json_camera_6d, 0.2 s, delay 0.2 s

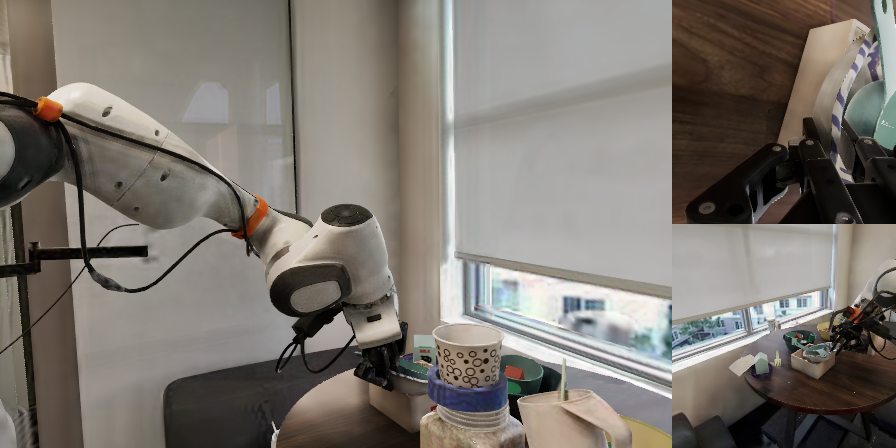R 94 271 803, 24 83 50, 59 -53 61, 20. Camera 412, -2 -100 -7
{"arm": {"position": [0.094, 0.271, 0.803], "rotation": [-0.774, -0.152, 0.615, 0.588, -0.532, 0.608], "gripper": 0.020}}

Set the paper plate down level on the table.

{"arm": {"position": [0.094, 0.267, 0.803], "rotation": [-0.796, -0.106, 0.596, 0.528, -0.602, 0.599], "gripper": 0.012}}
